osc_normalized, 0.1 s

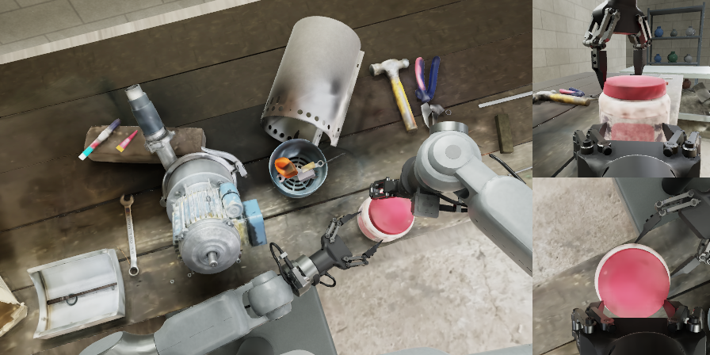R 300 -425 116, 0 -1 -100, 41 91 -1, 84. L 261 -369 64, 30 -94 -14, -95 -31 0, 81. Camera 186 -95 1073, 25 -7 -97, -29 -96 0

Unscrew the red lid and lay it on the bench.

[0.004, 0.003, 0.013, 0.002, -0.003, -0.004, 0.02, 0.002, 0.004, -0.001, 0.000, 0.000, 0.000, -0.70]
